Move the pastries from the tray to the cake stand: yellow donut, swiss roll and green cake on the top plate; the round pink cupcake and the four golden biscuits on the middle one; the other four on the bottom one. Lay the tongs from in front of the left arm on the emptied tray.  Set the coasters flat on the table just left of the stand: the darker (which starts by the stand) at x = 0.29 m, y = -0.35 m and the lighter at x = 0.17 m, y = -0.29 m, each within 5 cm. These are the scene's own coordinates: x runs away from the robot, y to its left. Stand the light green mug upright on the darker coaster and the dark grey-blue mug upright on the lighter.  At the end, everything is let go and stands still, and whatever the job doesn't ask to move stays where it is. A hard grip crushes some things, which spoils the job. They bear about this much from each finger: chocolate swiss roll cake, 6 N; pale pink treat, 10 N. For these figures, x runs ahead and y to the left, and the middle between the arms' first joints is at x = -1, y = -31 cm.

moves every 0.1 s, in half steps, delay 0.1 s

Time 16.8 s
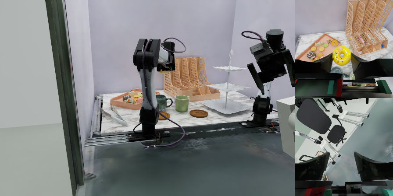C518 R610549422461534415427545551088 L528561583504525597600494497060

L659458458499612511490
L650450458502606508490
L639442455503600505490
L619476456501586504490
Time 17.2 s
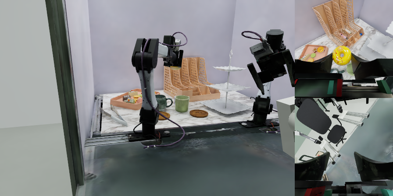C518 R610549422461534415427545551088 L545554576546527584588499452060

L603508458495574505490
L579544470495556503490
L564560482496542501490
L546552495500528498490
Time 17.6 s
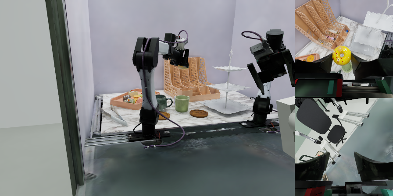C518 R610549422461534415427545551088 L555554570568530566570499428060

L535548501501520498490
L531524509505514497490
L530506513507512494490
L529500516507510494490
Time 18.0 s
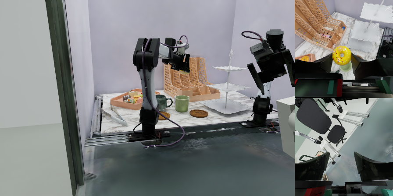C518 R610549422461534415427545551088 L557560568572533561566498425060

L528502514505510495490
L528504514505510495490
L528506512503510495490
L523506511503508497490
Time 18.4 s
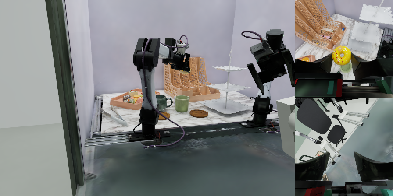C518 R610549422461534415427545551088 L558560568573531561564498424060

L516500506503506497490
L507492504
L502490501
L499494502
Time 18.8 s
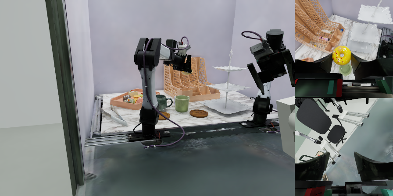C518 R610549422461534415427545551088 L561561569575530559562498422060

hold
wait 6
L511458487507494496490
L522416474515492492490
L561416462510484491490
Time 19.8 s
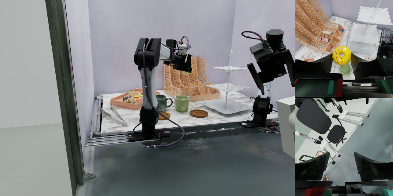C518 R610549422461534415427545551088 L561560569576529559562499421060

L590418455504476493490
L612414445501466489490
L617420440496456491490
L613424441494446491490
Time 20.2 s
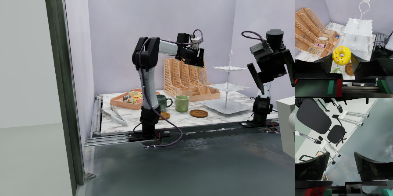C518 R610549422461534415427545551088 L579549558575524561563502422060

L608426446492440492490
L597432451492438492490
L590436455492436494490
L575456461493440496490
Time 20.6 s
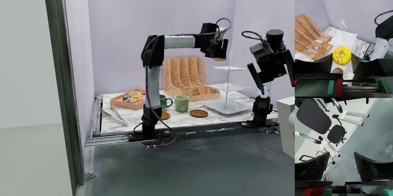C518 R610549422461534415427545551088 L604536545566522571573499432060

L565474463493442496490
L545512474494448500490
L533534485496454501490
L521542519498464500490
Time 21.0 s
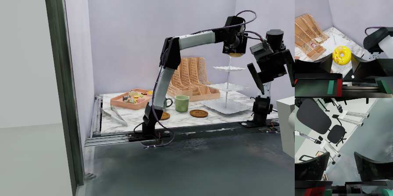C518 R610549422461534415427545551088 L620532537553522582585496447060

L517532551500472500490
L518514580501480496490
L520502596502484493490
L514506599502486493490
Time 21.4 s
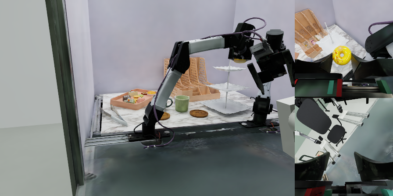C518 R610549422461534415427545551088 L627539541545523586589498454060

L517516586501492498490
L517540562499496504490
L519554545498500507490
L515546533
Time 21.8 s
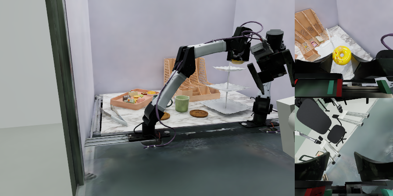C518 R610549422461534415427545551088 L630544554541524588591498458060

L510530531
L504514524
L500508518
L498502515
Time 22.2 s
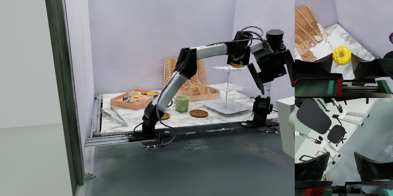C518 R610549422461534415427545551088 L632549556542526587590499457060

L497500513
L495502514
L495502514
L495504512
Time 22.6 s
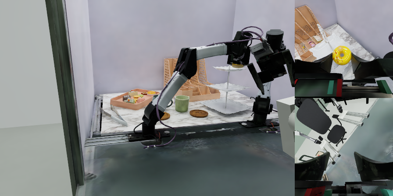C518 R610549422461534415427545551088 L632549556542525587590499457060

L496504509
L497506505
L499506502
L498506500
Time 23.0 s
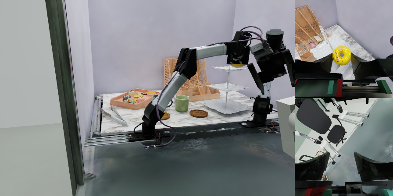C518 R610549422461534415427545551088 L632549558542524588591498458060

L498504500
hold
L498500500500498500514
L498500499500498500513
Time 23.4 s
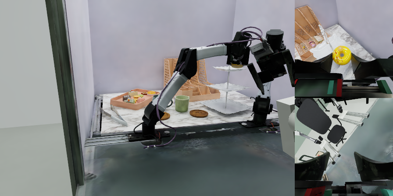C518 R610549422461534415427545551088 L632549558541524588591498458061

L500500498500500500512
hold
hold
hold
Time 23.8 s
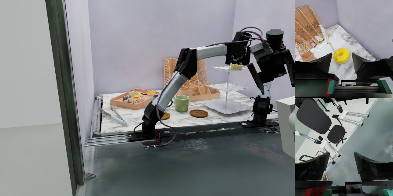C518 R610549422461534415427545551088 L631549558540524588591499459072

hold
hold
hold
hold
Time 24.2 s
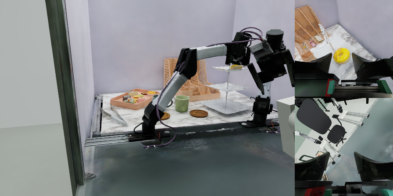C518 R610549422461534415427545551088 L631550558540525588591499459072

L501496498
hold
L501496498
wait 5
L476458479504500491500
L452416458508500482500
L440404443506500482500
L441374430508500475500
L445376413508498475500
